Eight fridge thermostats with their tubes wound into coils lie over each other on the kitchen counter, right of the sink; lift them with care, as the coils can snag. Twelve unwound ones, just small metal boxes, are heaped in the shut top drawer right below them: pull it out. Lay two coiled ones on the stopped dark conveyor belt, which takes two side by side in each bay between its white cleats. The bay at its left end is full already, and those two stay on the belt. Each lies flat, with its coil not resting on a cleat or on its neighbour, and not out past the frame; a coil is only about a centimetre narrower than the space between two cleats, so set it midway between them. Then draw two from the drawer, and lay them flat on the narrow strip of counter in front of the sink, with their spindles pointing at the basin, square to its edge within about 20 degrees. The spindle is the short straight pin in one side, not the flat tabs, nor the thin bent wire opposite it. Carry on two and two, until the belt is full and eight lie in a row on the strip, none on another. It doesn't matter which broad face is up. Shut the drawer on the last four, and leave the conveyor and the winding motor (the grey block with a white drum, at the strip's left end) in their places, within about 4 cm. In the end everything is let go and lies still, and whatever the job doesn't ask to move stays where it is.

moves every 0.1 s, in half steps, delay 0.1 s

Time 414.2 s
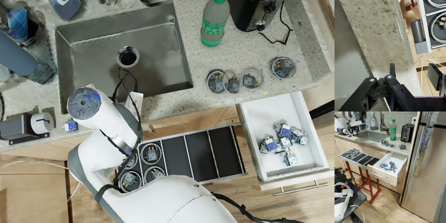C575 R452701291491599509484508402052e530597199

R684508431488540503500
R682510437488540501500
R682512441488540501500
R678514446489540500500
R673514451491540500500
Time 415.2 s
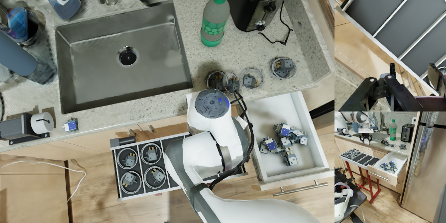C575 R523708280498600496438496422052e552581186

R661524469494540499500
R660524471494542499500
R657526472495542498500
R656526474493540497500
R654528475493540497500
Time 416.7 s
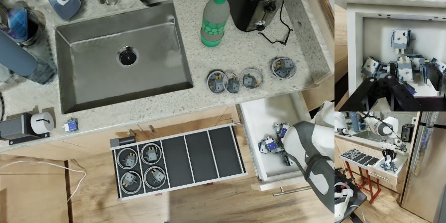C575 R607720272504599484403500477052e571587191

R501510503
R497508501
R498508499
R498510499
R497508501
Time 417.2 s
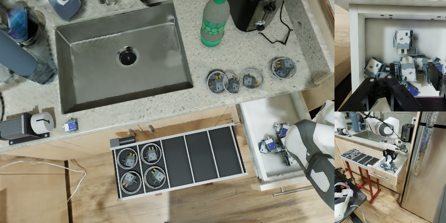C575 R607720273504599484403500478052e572587191

R497508501
R497504501
hold
hold
hold
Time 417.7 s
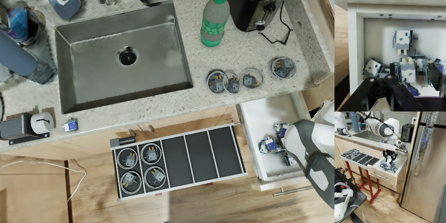C575 R607722273504598483403500477052e572588192

hold
hold
hold
R501500494500500500512
R502502490500500500512
R503512484500500500509
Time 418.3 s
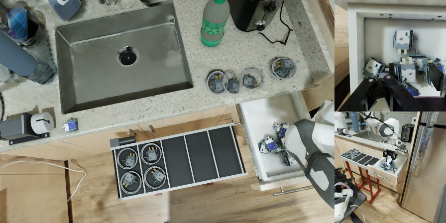C575 R607721273504598483403500478064e573588192

R504522477
R502544477
R503560479
R503576484
R505586485
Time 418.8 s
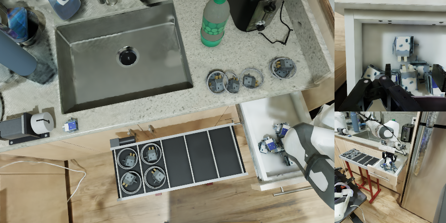C575 R607728269503598481402499478064e574590194

R504588486
R506584487
R507570490
R508556493
R506536496
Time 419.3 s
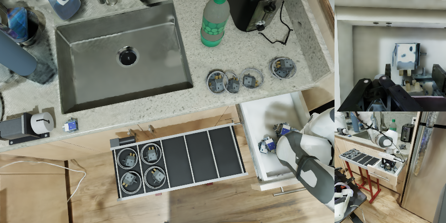C575 R607742267503598481403498478064e576596198

R507522499
R506510501
R508504501
R508502501
R508502501
R508502501
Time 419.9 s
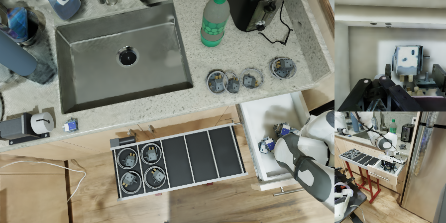C575 R607744267503598481403498477064e577597200

R505504498
R502504496
R500502496
hold
hold
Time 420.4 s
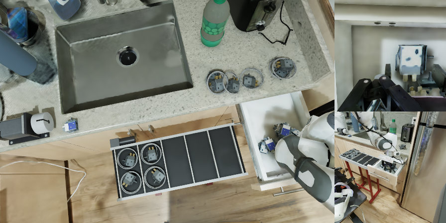C575 R608745267503598483403499478064e577597200

R499500497499500497460
R499500497499500497460
R499500497499500497460
R499502497500500500460
R499502497500500500460
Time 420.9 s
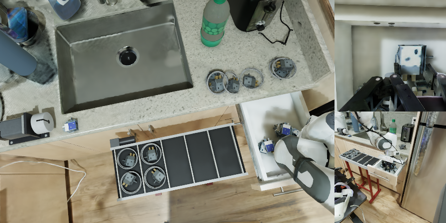C575 R608744267504598483403500477036e576597200

R499502497500500500464
R498484499500500500464
R500466500500500500464
R499436502
R497408503
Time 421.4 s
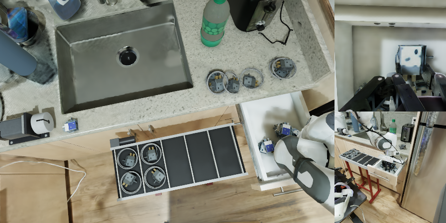C575 R609743267505599484403501478036e575595198

R477384503497504501490
R458368501497506501490
R412382505499518502490
R370402506501528503490
R335424507502536505490
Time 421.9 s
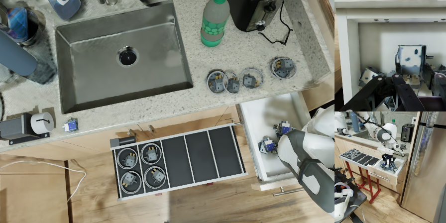C575 R602726271506599485401504484036e570588192

R315438507501540507490
R313442506501542507490
R315440507501544507490
R319438507501546507490
R321438508501546507490
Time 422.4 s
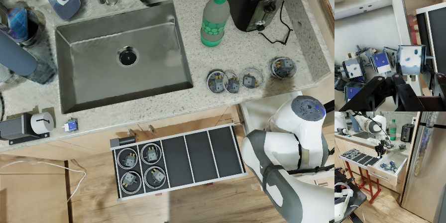C575 R569719275502599488401504510036e560582188

R321438508500546509490
R321438508500544509490
R321438508499544508490
R323438508499544508490
R321438512496546509490
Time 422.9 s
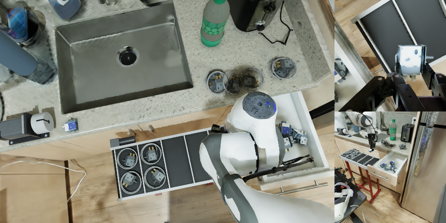C575 R539712278499600491406502534036e552580185

R322438517496546509490
R321438518495544511490
R319440522495544511490
R318446524493544510490
R317452528493544510490
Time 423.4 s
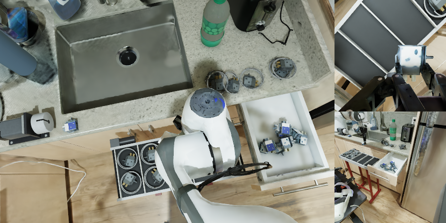C575 R504702281494600496421498561036e543580184

R315462531491544511490
R314468533491544511490
R312476538491544511490
R311482540489544510490
R309488544488544512490
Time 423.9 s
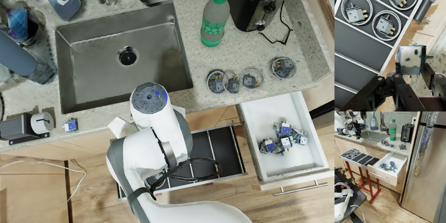C575 R472697286489599499441494581036e532586189

R310494548488544512490
R312500552488542512490
R312502554489542510490
R323504552489540510490
R334504553489536510490
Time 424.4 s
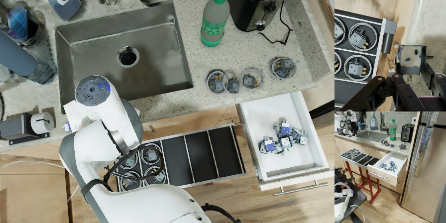C575 R440697292485599501466494594036e519601197

R365520542490528509490
R394534536490520509490
R426546524492512507490
R447550516492506507490
R464540508493504506490
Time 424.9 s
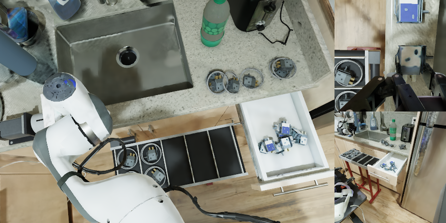C575 R422706297483599502479494598036e508620202

R470528504493502506490
R477508503493500506490
R479494502493500506490
R485490500493500506490
R488490497493500506490
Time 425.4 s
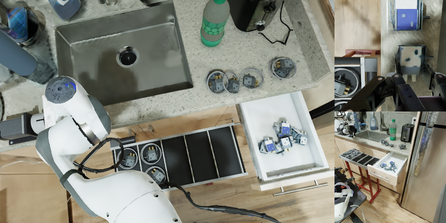C575 R419710298483598502479494598036e506627203

R491490496493500506490
R492490494493500506490
R491490496494500504490
R494490499
R495490502
